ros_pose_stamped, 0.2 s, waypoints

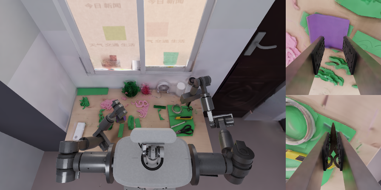R 547 -329 73, 0 0 -100, 35 -94 0, 10. L 431 246 87, 20 7 -98, -92 -34 -22, 28. Camera -137 15 1276, 55 3 -84, 2 -100 -3
right_pose: {position: {x: 0.5471, y: -0.3292, z: 0.0730}, orientation: {x: 0.984, y: 0.178, z: 0.000, w: 0.000}}
right_gripper: {position: 0.0101}
left_pose: {position: {x: 0.4311, y: 0.2459, z: 0.0872}, orientation: {x: -0.816, y: 0.568, z: -0.064, w: 0.087}}
left_gripper: {position: 0.0276}

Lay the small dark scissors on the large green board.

right_pose: {position: {x: 0.5470, y: -0.3291, z: 0.0730}, orientation: {x: 0.984, y: 0.178, z: 0.000, w: 0.001}}
right_gripper: {position: 0.0000}
left_pose: {position: {x: 0.4319, y: 0.2497, z: 0.0862}, orientation: {x: -0.816, y: 0.568, z: -0.064, w: 0.087}}
left_gripper: {position: 0.0282}
